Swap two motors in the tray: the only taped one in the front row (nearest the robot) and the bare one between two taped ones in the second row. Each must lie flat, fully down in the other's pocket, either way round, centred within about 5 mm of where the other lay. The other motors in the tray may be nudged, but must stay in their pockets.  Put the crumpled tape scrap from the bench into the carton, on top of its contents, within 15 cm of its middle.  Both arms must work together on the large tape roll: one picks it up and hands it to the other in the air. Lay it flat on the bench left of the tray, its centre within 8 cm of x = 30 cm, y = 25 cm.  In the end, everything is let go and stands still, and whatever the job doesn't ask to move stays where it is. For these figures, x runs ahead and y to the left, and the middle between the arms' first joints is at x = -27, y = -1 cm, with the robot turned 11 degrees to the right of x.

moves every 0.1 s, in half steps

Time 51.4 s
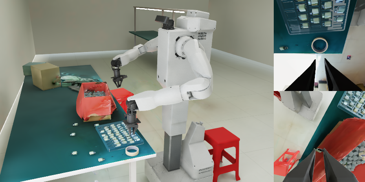C521 R456685765513599489433501425023e506628862 L493711601500600499593500536024e595627583

R379468437490512492490
R376482421492502499490
R369488422
R363488422e409516390
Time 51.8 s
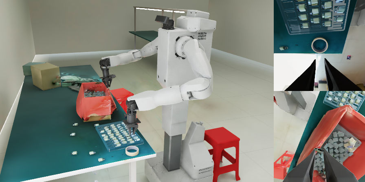C521 R436683756515598486431501428023e496637847 L493711601500600499593500536024e595627583

R365496423e410498393
R361504428e410490387
R378534443e430498403
R410564449e451506419
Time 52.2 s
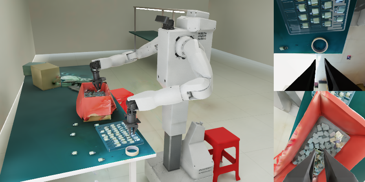C521 R414689746514598485430499428023e484638832 L493711601500600499593500536024e595627583

R462572466
R501568485
R503554499
R501542498
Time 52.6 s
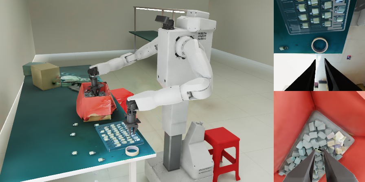C521 R412701744514598485431499428023e483641826 L493711601500600499593500536024e595627583

R501518496e494494498
R501506492e492490499
R500496496
R494492498
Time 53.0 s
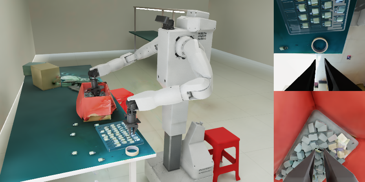C521 R413704743515598485431500427023e482640826 L493711601500600499593500536024e595627583

R496496499
R499496497
R499496497
hold
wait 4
